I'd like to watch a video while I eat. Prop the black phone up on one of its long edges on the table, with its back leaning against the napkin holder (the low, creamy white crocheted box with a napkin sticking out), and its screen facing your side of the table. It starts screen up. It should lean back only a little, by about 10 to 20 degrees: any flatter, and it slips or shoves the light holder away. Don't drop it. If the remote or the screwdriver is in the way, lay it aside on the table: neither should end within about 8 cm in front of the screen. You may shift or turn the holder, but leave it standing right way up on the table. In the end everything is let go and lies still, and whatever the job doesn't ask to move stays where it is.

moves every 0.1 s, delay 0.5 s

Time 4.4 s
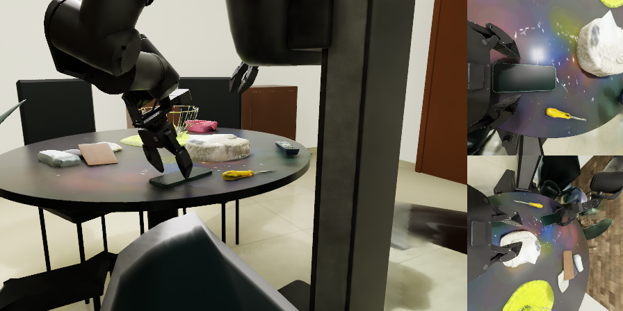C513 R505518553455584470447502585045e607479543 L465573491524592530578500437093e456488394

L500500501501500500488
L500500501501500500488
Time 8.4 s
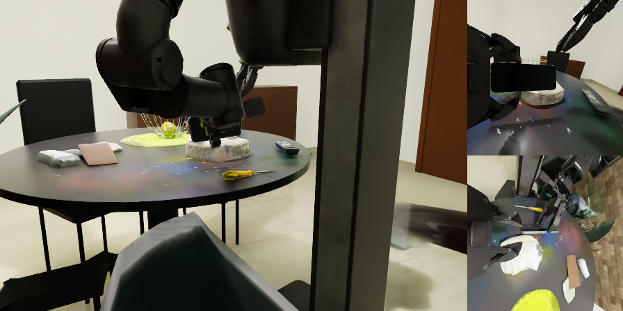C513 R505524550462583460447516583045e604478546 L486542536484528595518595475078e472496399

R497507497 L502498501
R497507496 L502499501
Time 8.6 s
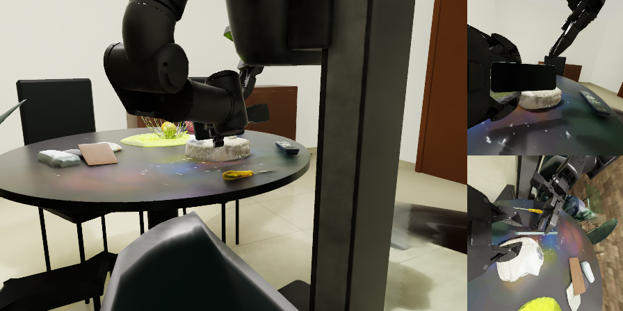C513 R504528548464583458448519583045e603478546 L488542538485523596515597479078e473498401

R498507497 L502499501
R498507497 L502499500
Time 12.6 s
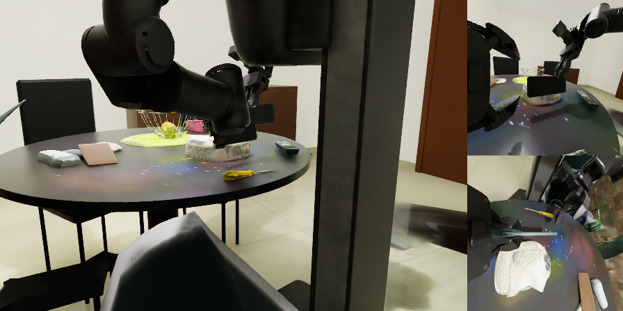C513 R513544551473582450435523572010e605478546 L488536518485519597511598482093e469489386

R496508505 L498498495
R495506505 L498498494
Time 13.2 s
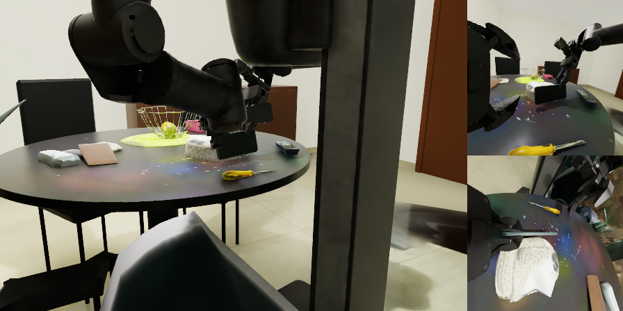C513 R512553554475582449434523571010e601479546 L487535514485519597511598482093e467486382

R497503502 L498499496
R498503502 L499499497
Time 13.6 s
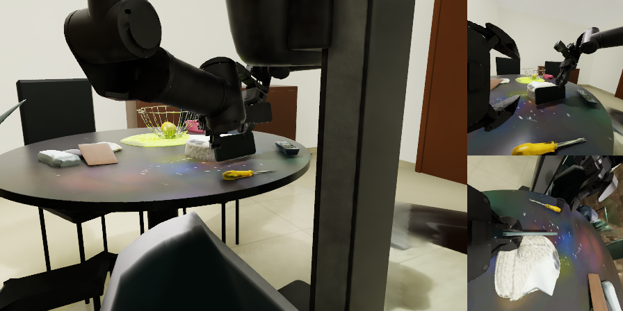C513 R511555556475582449434523571010e599480547 L486535512485520597512598482093e466485381

hold
hold
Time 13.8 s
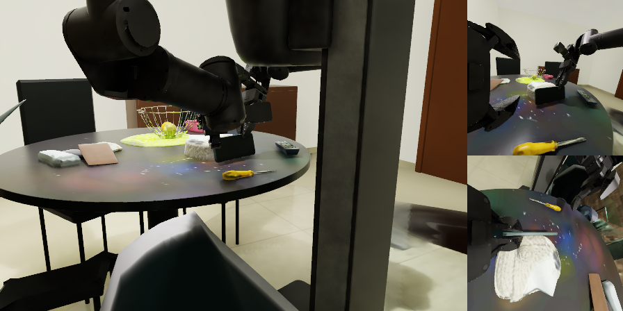C513 R511555556475582449434524571010e598480547 L486535511485519597512598482093e466485381

hold
R499501501500500500514
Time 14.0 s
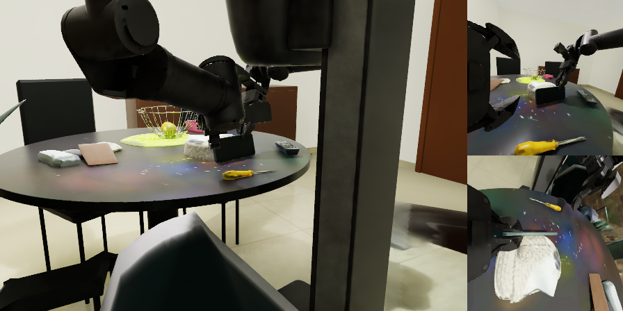C513 R510556556475582449434524571010e598480547 L486535511485519597512598482093e466484380

R500501500500500500511
R500501500500500500509
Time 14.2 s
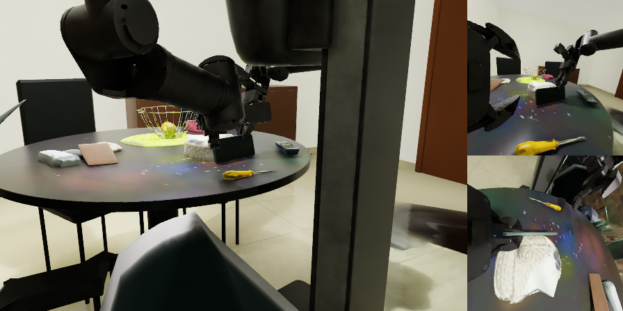C513 R510556556475582449434523571010e598480547 L486535511485519597512598482093e466484380

hold
hold
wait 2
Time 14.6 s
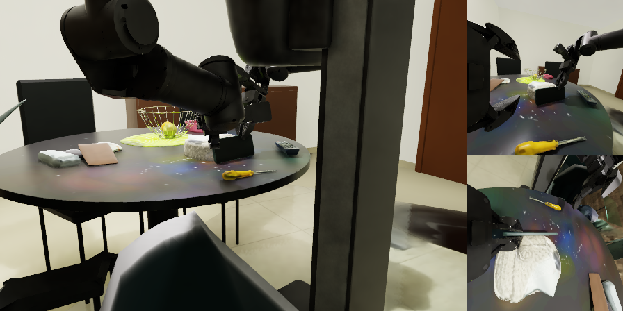C513 R510556556474582449434523571018e598480547 L486535511485519597512598482093e466484380

R501490504
R502480507
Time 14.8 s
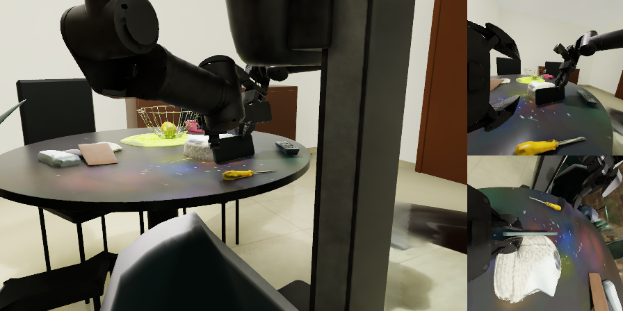C513 R510556556474582449434523571020e598480547 L486535511485519597512598482093e466484380

R500466514
R500458517
R500454519501500501529
R500455518501500501529
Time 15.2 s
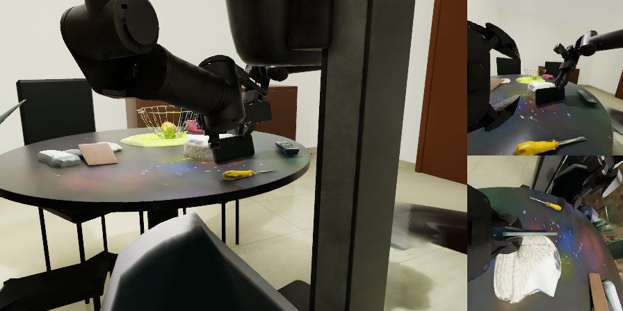C513 R511556556475582449434524571020e598480547 L486535511485519597512598482093e466484380

R499467513501500501523e503481515
R499479509501500500509e503483513
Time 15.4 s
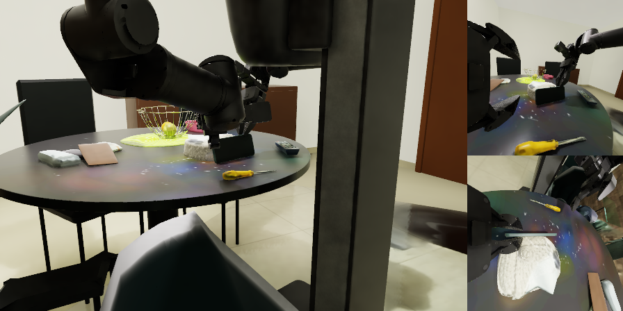C513 R511550558475582449434524571020e599478549 L486535511485519597512598482093e466484380

R501492504
R500497500
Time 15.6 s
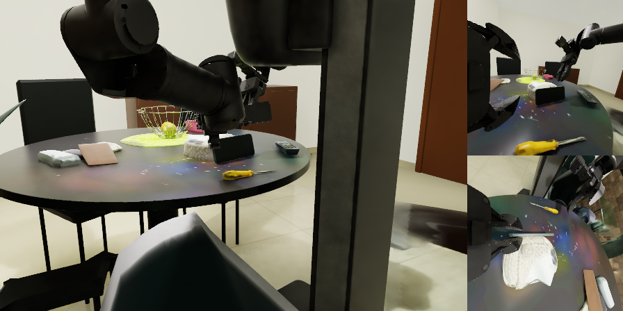C513 R512541562475582449434524571026e599475551 L486535511485519597512598482093e466484380

hold
hold
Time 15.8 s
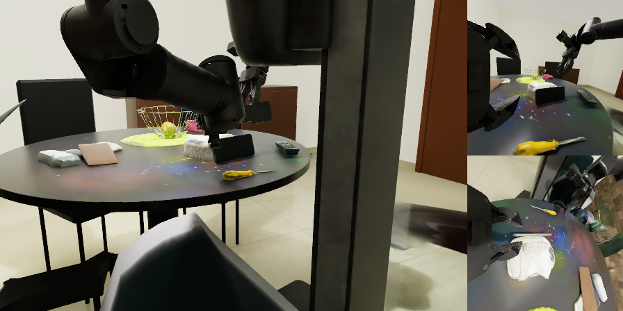C513 R511534564474582449434523571047e600472554 L486535511485519597512598482093e466484380

hold
hold
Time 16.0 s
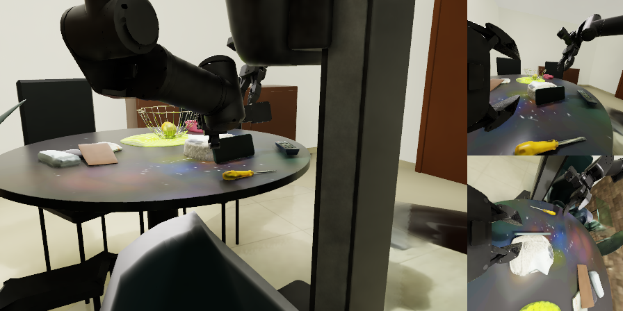C513 R511532566475583450434523572049e600470555 L486535511485519597512598482093e466484380

hold
hold
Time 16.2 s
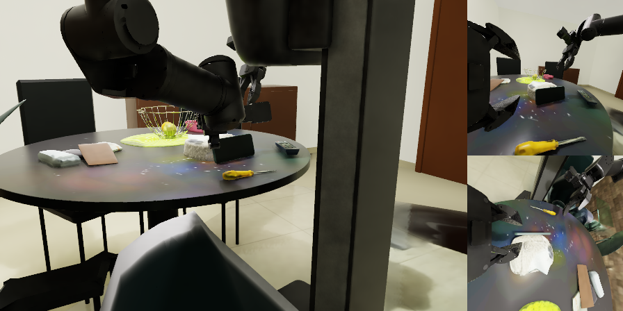C513 R511532566475583450434523571049e600470555 L486535511485519597512598482093e466484380

hold
hold
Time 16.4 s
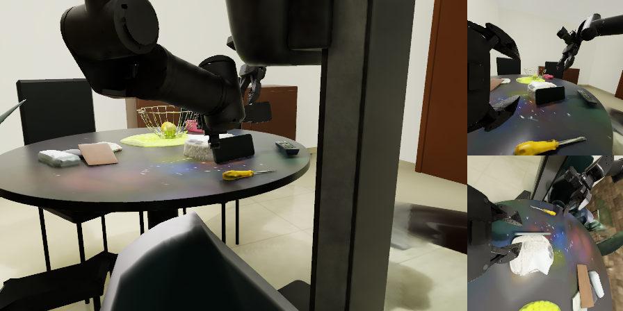C513 R511532566475583450434523571049e600469555 L486535511485519597512598482093e466484380

hold
hold
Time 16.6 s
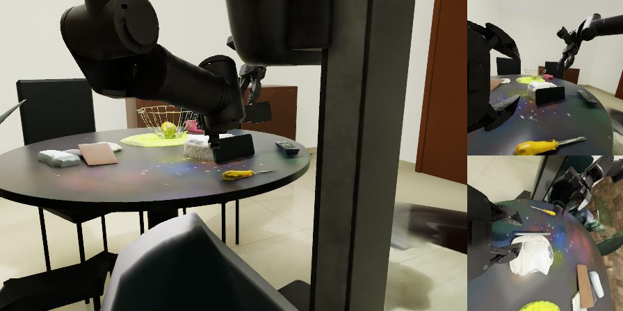C513 R511532565475583450434523571049e600469555 L486535511485519597512598482093e466484380

hold
hold
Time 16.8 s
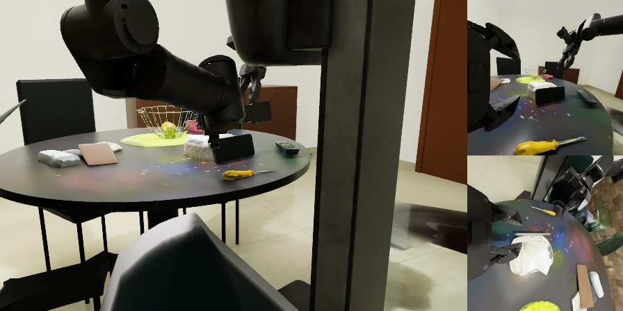C513 R512532565475583450434523571049e600469555 L486535511485519597512598482093e466484380

hold
hold
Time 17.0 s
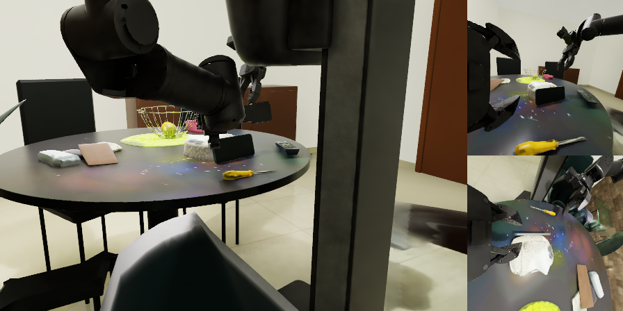C513 R512532565475583450434524571049e600469555 L486535511485519597512598482093e466484380

done
